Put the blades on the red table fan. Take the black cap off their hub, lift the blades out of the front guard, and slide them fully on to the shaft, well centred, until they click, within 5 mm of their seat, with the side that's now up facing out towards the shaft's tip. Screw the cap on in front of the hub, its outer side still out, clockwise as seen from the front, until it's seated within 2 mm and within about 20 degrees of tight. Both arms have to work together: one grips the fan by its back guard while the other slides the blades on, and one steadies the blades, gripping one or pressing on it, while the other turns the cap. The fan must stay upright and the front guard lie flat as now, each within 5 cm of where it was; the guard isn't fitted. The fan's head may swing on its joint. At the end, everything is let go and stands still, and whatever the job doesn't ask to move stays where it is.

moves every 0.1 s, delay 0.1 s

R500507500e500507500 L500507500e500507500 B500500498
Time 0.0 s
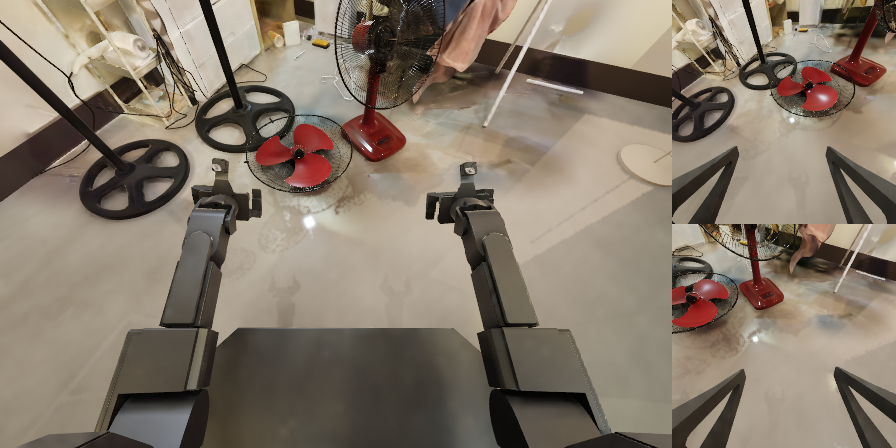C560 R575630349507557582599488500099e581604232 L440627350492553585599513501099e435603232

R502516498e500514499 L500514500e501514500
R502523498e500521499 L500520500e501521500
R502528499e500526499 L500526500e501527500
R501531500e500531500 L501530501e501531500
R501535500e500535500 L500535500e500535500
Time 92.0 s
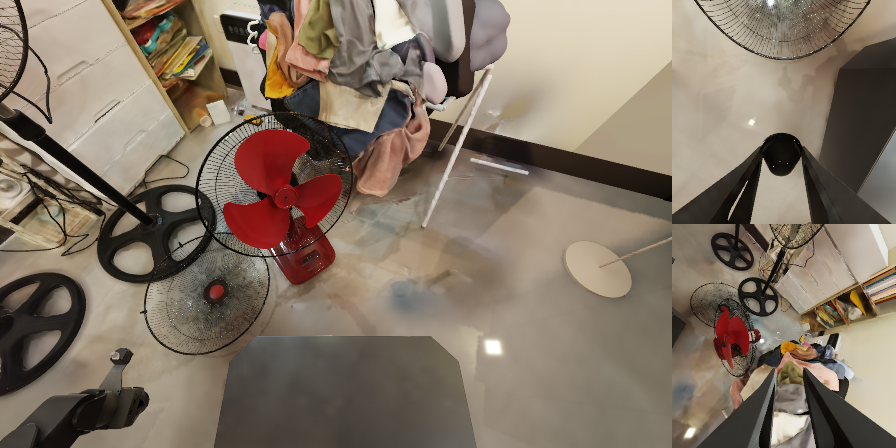C560 R489511376434570526477448582030e568486310 L389676235500600501600500501043e418583179

R492475497e506470509 L497470500e507453523
R492476497e506472509 L497472499e507456523
R492473498e506468509 L497469500e507452523
R492477497e506471509 L497472500e507455523
R492479498e506473509 L497473501e507457523
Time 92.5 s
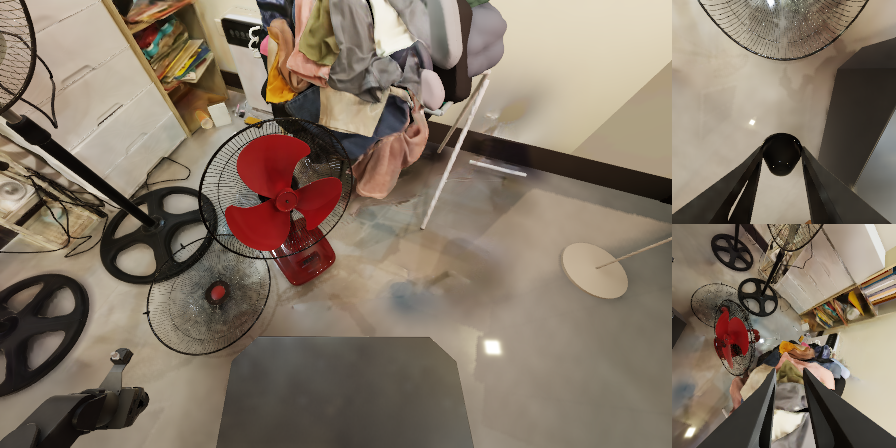C560 R489511376434570526477448582030e568487310 L388676235500600501600500501043e418583179

R492481497e506476509 L497476500e507460523
R492482497e506478509 L497479499e507462522
R493486497e505480509 L498481497e507464521
R493487497e505482508 L499481500e507467521
R494487497e504482507 L499481501e506468519
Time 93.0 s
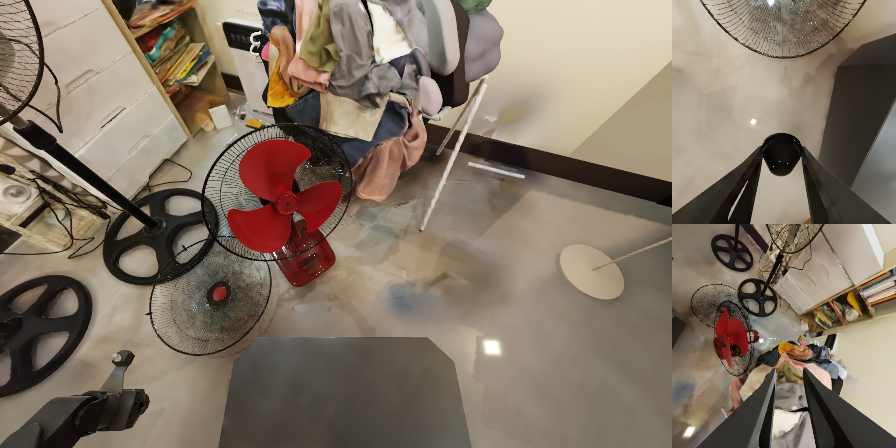C560 R488513376434571526477448582030e568488311 L388678235499600500600501499043e418584180

R495485498e504482506 L499481500e505470517
R496485498e504482506 L500482499e505471515
R497484499e504482505 L501482499e505473513
R499483499e504482504 L502483500e505475511
R499482499e503482503 L503484500e505477510
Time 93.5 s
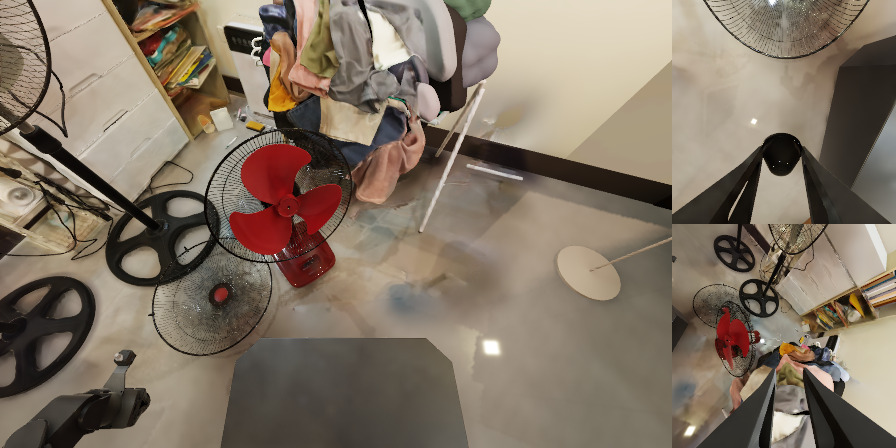C560 R487517375434571525476448582030e568491312 L386681235498600500600502500043e418585182

R500483500e503482502 L504485499e504479508
R502483501e503483502 L502484499e503479505
R503483501e503483501 L501483499e501480504
R503483502e502483500 L499483501e501482503
R504485502e502485500 L499486501e500485503
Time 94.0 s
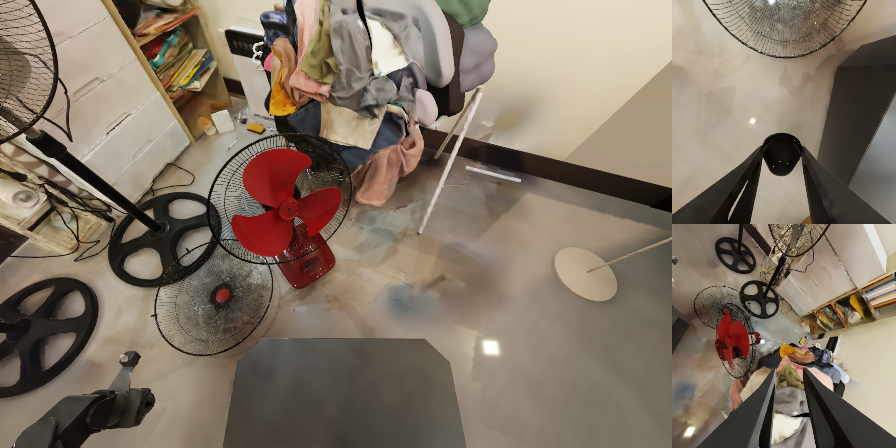C560 R486520375434571525475448582030e568494312 L387684234499600500600501501043e419587184

R504489502e502488500 L500489502e500488502
R504491502e502492500 L500492501e500491502
R504496503 L499496502
R504498504 L498498503e500496505
R504498504 L498498503
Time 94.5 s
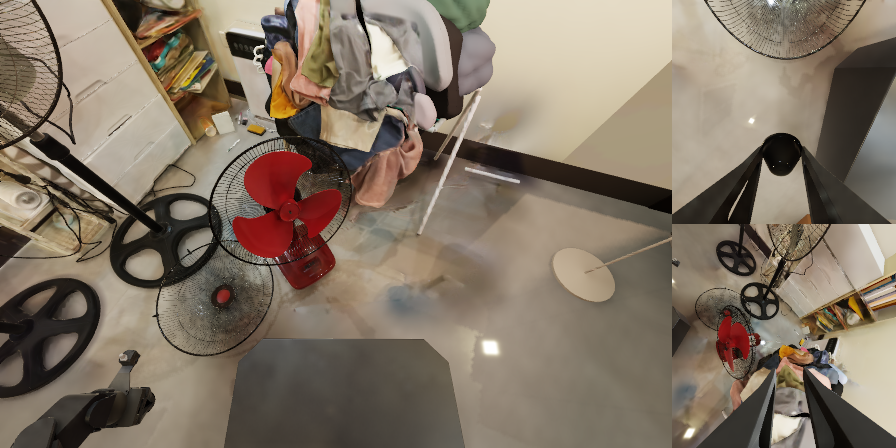C560 R485519374433570524475449582030e568494312 L388684235500600500600500502043e419587184

R504498504 L498498503e500496505
R504498504 L498498503e501496505
R504498504 L499498503e501496505
R504498503 L499498502e501496505
R503498502 L500498501e501496504
R502498501 Le501496504
R501498500 Le501496505
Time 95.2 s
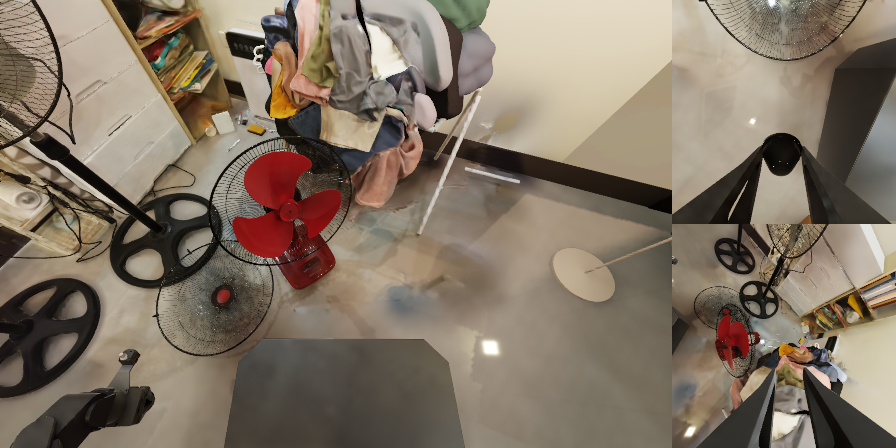C560 R486520375434571525476449582030e568494312 L387683235499600500600501501043e419587184

Le500496505
Le501496505
Le501496505
Le501496505
L499498504501500500490e497498502
L499496517504500501490e494498504
L499493533509500502490e490497507
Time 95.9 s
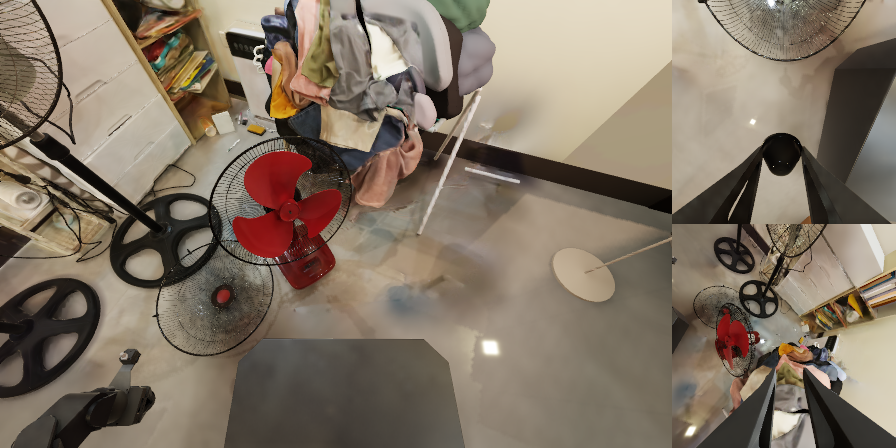C560 R487520375434571525476449582030e569494312 L388684236499600501600501501043e418587184

L498487549513501503490e484495510
L497481560516501504490e478493513
L502476571519501504490e476493517
L511473575520501503490e475493520
L519471573520500501490e474491522
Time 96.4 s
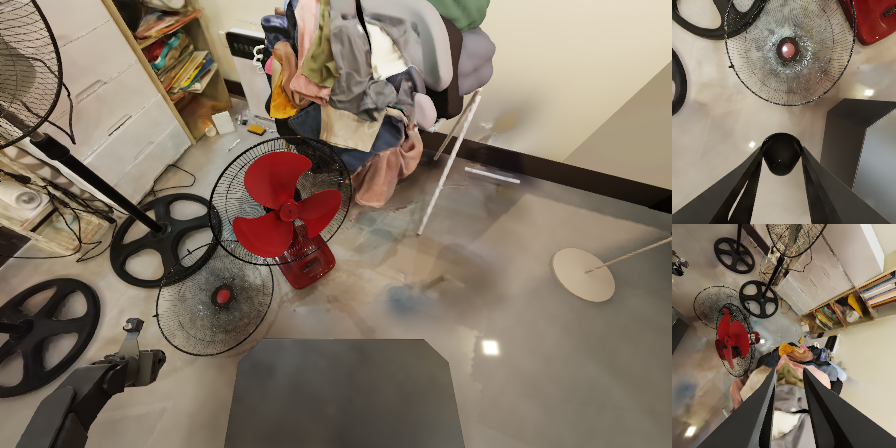C560 R487520375434571525476449582030e569494312 L391677265494595532600504507043e410584190

L525470564519499499490e473489523
L529471555517499498490e473488523
L532475542514498498490e474487524
L532479530511497497490e476487524
L532484517507498497490e477486523
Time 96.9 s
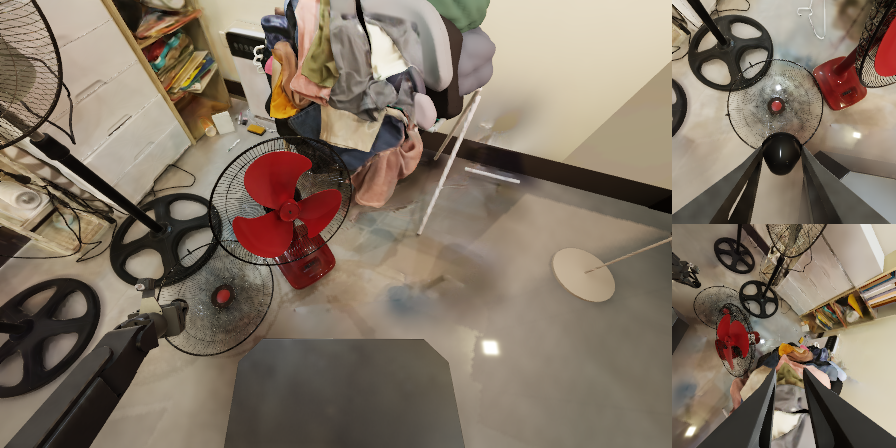C560 R487520375434571525476449582030e569494312 L403666288493583555598497517043e400581199

L528488505503497498490e479486523
L524492494500497499490e481486521
L520495487498497500490e483486519
L515498481496497501490e485487518
L510498480495498501490e487488515
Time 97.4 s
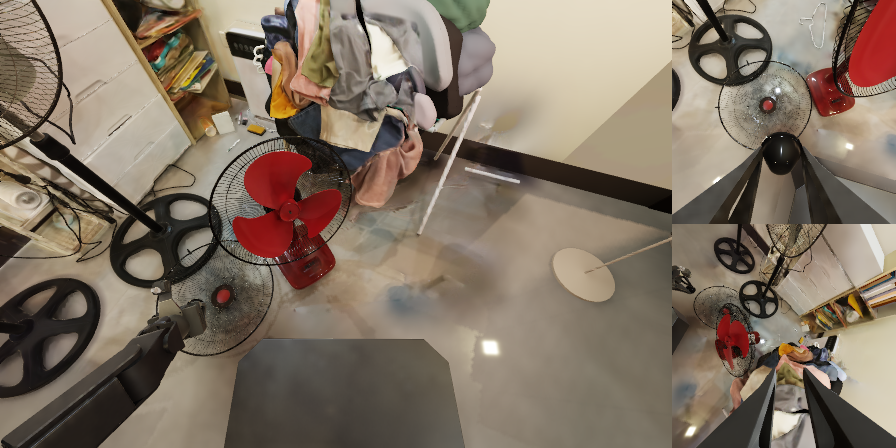C560 R487520375434571525476449582030e569494312 L415665284487583555595495530043e391575209

L506497481495500502490e489489512
L502497486496500502490e492491510
L500497493e494493507
L497496500e497496504
L495496503
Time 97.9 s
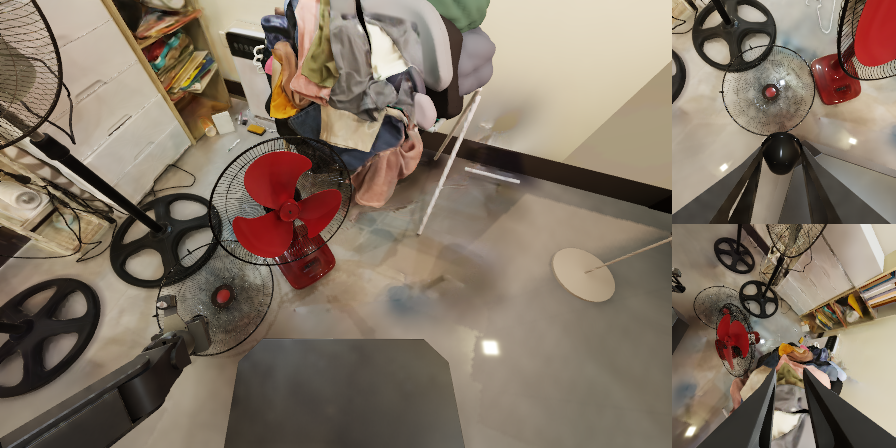C560 R487520375434571525476449582030e569494312 L418665276486586550595498531043e388573213

L495497503
L495497503
L495497503
L495497503
L495497503
L497498501
L498498500
hold
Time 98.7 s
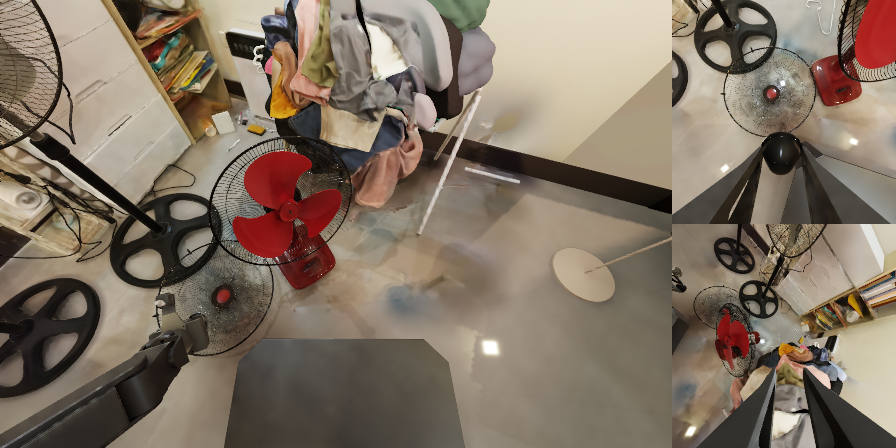C560 R487520375434571525476449582030e569494312 L417664277485585550595498530043e388572213

hold
R499505500501500499516 L504497505502499501490
R498511500502501499516 L509496510503498501490
R494527499504502499510 L527493523508496500490
R491544497505503499500 L544492533512494499490
R487561492505502498500 L563492540514493496490
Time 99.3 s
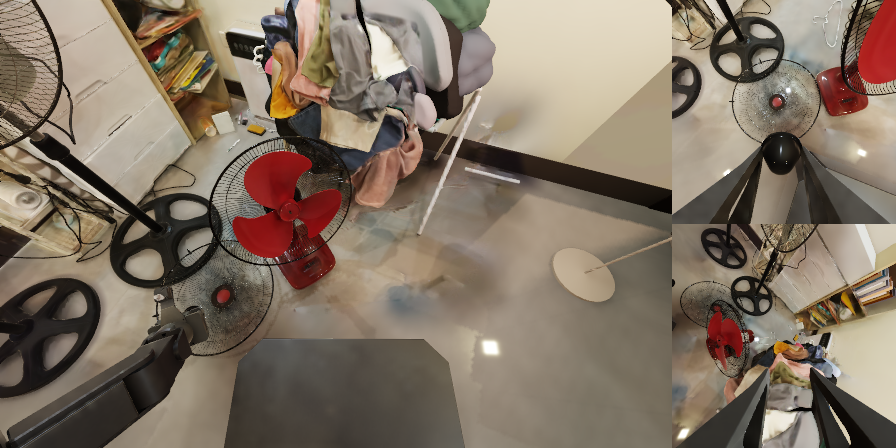C560 R486523377435569533480443580045e571498313 L417662283477580555593502536043e391576215

R484565490507502497500 L565489545516492498490
R483567488508503497500 L562488549517491499490
R482568488508503497500 L560490547516491499490
R483569488507502497500 L556494544514491500490
R483568489507503498500e490552495 L554495543513491500490
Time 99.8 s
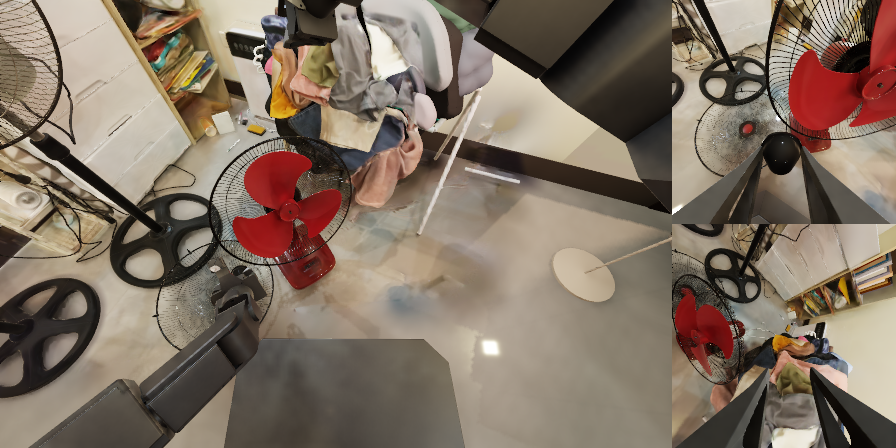C560 R480554377442564550486432572045e573521314 L444654307468560573587489547043e416596224

R480567488507503498500e485552493 L554495544513491500490
R473568484505502499500 L552494545514490501490
R468563483507501499500 L545499544511491501490
R470564486507503499500 L540504543507492501490
R478563489504504498500 L524511539502495501490
